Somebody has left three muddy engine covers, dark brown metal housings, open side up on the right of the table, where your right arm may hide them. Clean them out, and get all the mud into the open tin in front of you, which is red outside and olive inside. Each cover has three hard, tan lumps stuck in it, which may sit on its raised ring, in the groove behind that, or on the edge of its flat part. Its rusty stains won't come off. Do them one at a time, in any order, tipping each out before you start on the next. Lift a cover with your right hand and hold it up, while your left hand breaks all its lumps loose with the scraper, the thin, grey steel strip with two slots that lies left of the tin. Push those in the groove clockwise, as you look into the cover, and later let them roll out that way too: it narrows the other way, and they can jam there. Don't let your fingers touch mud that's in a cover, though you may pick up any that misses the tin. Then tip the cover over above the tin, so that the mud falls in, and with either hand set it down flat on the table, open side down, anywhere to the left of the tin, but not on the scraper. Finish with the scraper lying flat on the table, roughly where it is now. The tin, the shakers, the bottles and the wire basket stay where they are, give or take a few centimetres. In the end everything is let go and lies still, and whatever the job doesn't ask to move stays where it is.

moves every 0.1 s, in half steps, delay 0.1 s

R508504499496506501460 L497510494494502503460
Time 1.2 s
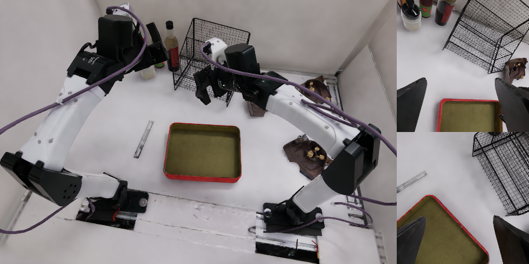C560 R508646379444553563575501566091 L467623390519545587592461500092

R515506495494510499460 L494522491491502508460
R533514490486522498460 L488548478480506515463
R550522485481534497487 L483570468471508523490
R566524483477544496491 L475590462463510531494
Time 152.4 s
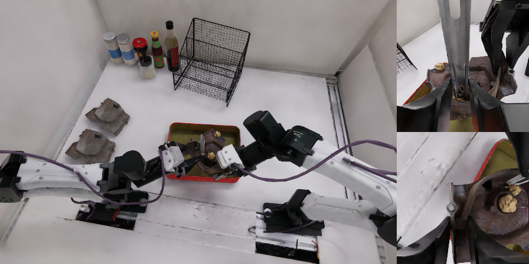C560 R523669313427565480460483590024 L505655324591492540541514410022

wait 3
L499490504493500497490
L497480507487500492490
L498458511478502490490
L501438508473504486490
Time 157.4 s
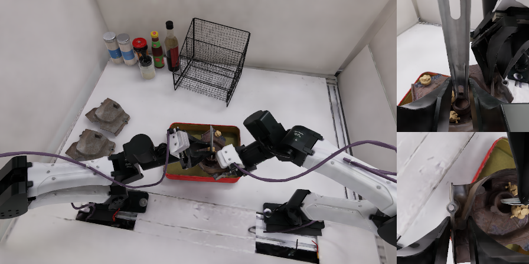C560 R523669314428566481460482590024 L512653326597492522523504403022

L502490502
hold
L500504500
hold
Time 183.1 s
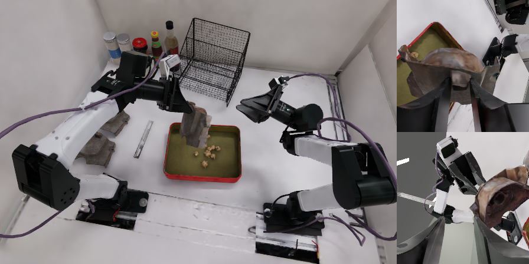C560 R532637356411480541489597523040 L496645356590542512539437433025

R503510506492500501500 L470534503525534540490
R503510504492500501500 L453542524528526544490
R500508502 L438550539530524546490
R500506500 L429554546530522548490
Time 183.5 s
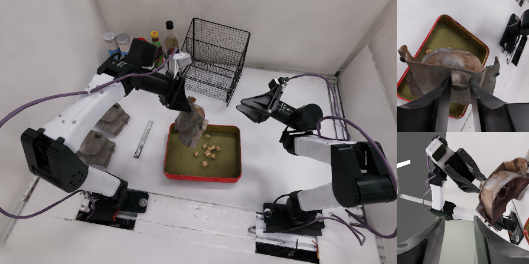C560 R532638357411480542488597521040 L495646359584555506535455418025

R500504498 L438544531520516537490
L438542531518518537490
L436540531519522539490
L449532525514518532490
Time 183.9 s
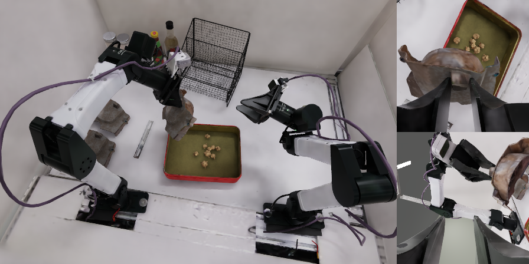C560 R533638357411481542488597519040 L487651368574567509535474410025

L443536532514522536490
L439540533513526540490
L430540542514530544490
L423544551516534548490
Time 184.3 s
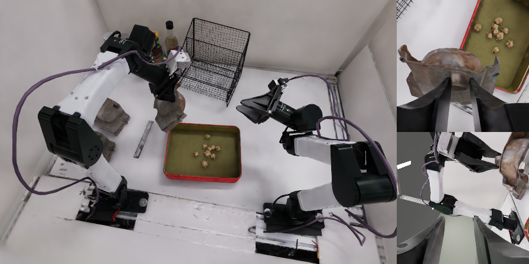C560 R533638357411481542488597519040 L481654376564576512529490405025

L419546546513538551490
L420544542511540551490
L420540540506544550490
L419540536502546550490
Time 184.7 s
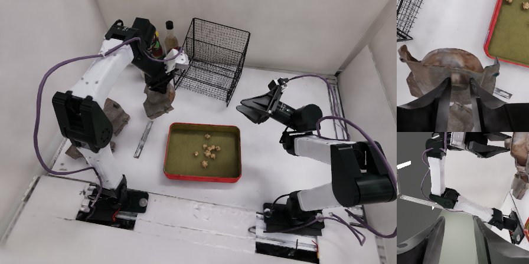C560 R533638357411481542488597519040 L472659388550586512515506401025

L419540534498548551490
L416540532496550549490
L421544523492552550490
L424546517488552549490
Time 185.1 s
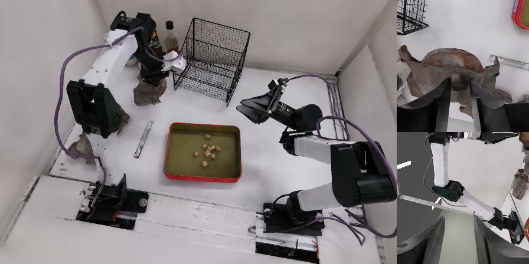C560 R533638357411481542488597519040 L464663399535593510493514401025

L436558503486552547490
L445568489481554546490
L455582475481548542490
L462592468480542538490
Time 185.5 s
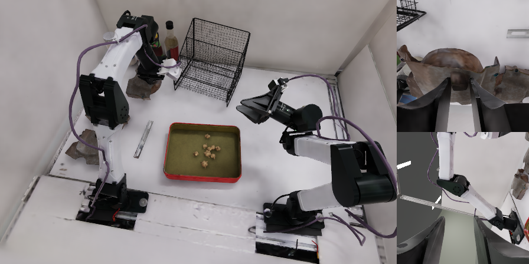C560 R533638357411481542488597519040 L458670406521598506469512406025

L470578465479530530490
L479572471485520521490
L486560478490514516490
L486566476490510514490
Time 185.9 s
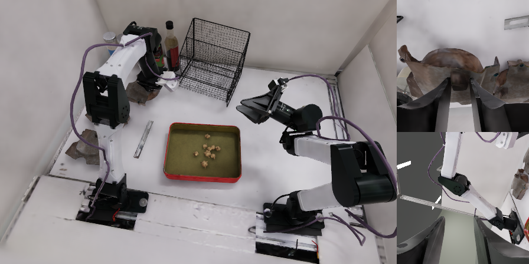C560 R533638357411481542488597519040 L455681405512599499457504410025

L485548472490508514490
L488536476492506512490
L487532474492506512490
L487532470490506512490
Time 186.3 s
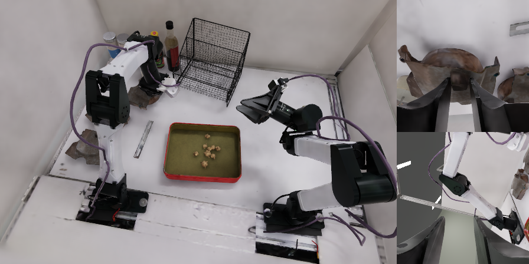C560 R533638357411481542488597519040 L455688405511599499456504410025

L486532466488506512490
L486526466488506512490
L486526466488506512490
L486528464488506512490
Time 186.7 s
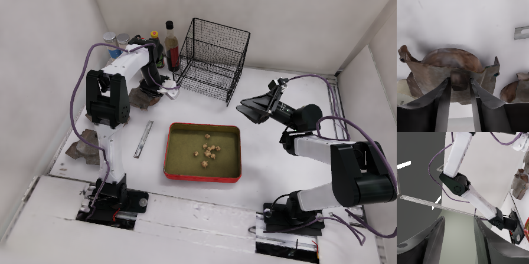C560 R533638357411481542488597519040 L455691406512599500456505411025

L485528462486504513490
L483524462486504513490
L485518462488504512490
L485516462486504513490
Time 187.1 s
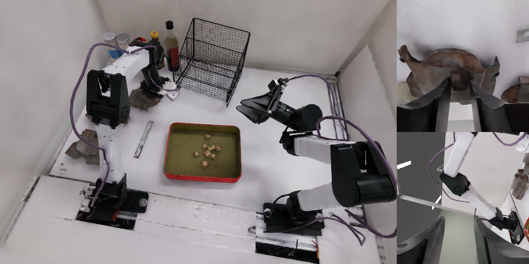C560 R533638357411481542488597519040 L455693406512599500455506411025

L483516460486504513490
L483510460486504513490
L483510460486504513490
L486508464486504511490
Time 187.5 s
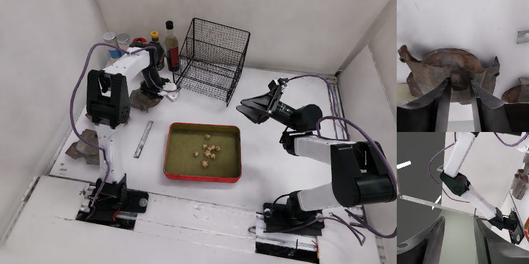C560 R533638357411481542488597520040 L455694406511599500455505411025

L489502471491504508490
L492498479493502505490
L493496485
L496496488
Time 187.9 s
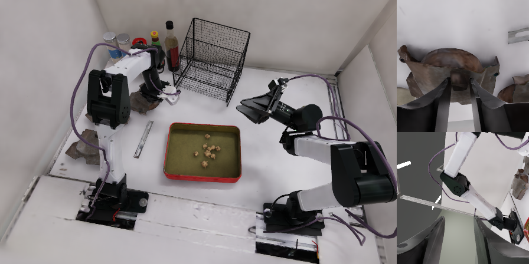C560 R533638357411481542488597520040 L454695403507600497453501412025

L496496488
L496496488
L496496490
L499496494
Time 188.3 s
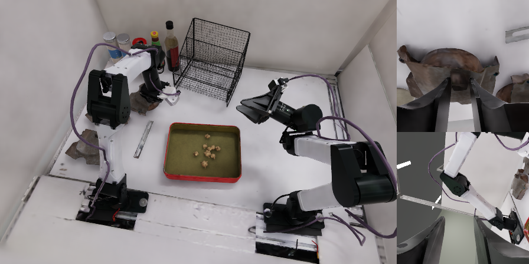C560 R533638357411481542488597520040 L454695402506600495453499412024

hold
hold
L501498504
L501498504
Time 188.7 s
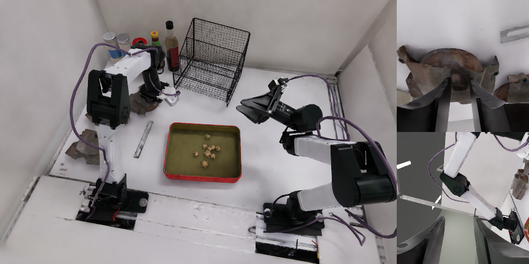C560 R533638357411481542488597520040 L453695401506600494453497412024

L503498504
L501500504
L501500504
L501500504
L501500504
L501498504
L501500504502500500527
L501500504502500500527
L501500504502500500525
L503504504
L502510502
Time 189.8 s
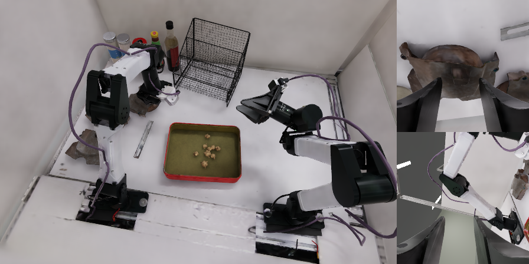C560 R533638357411480542488597520040 L453693402506600496453499412050

L502510502
L502510502
L502510502
L502510502
L502510500
L502510500
L500510500
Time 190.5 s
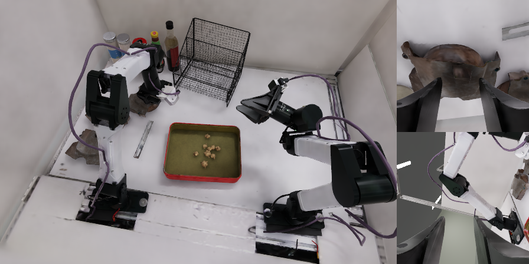C560 R533638357411480542488597520040 L453693402506600496453500412050

L500510498
L500508498
L500508498
L500506498
L500504498
hold
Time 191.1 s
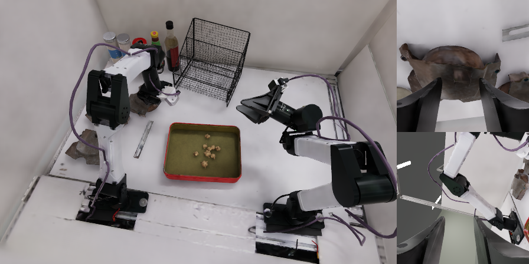C560 R533638357411480542488597520040 L453695402506600495453499412050

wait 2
L500486500
L500474500
L500442500
L500410502
L500396502
L499402494
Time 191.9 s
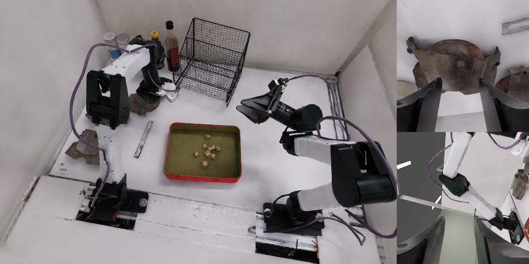C560 R533638357411481542488597520040 L454688404506600497453501412050

L495438481492500501500
L494466477490500502500
L494486479490500502500
L496490487492500501500
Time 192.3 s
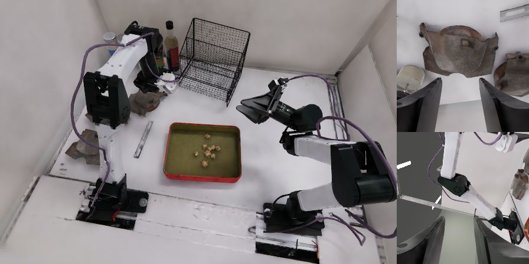C560 R533638357411481542488597520040 L454678403506600498453501412050

L499488494
L500488498
L500486498
L500488498
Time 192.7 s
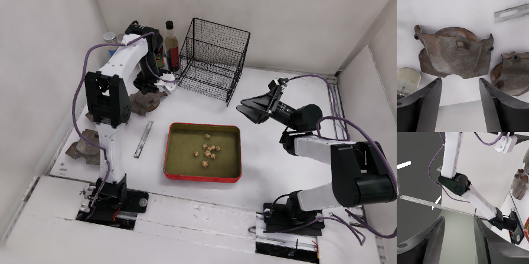C560 R533638357411481542488597520040 L453678402506600495453498412050

L500492498
L500496498
hold
hold
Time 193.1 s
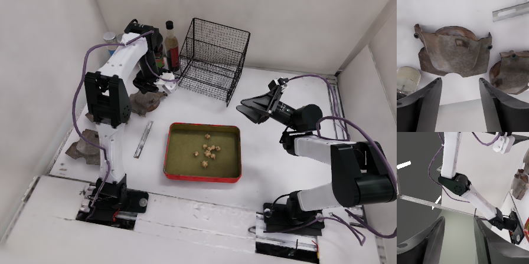C560 R533638357411481542488597520040 L453677402506600495453498412050

hold
hold
hold
hold
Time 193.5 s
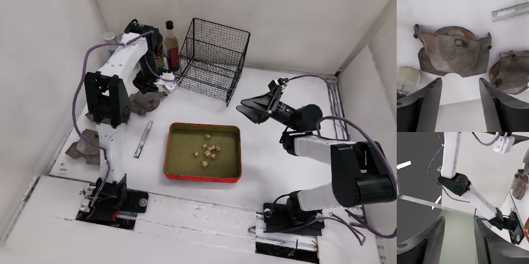C560 R533638357411481542488597520040 L453677402505600494453498412050

hold
hold
hold
hold
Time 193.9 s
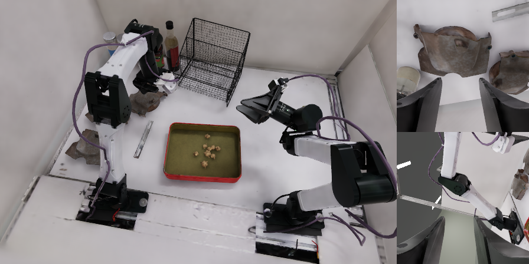C560 R533638357411481542488597520040 L453677402505600494453498412050

hold
hold
hold
hold
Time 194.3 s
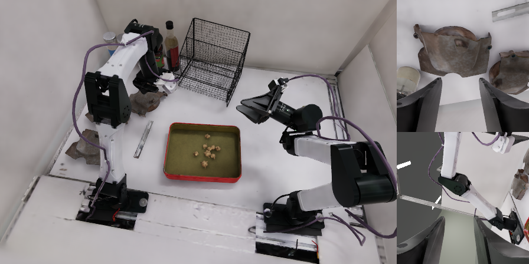C560 R533638357411481542488597520040 L453677402505600494453498412050

done
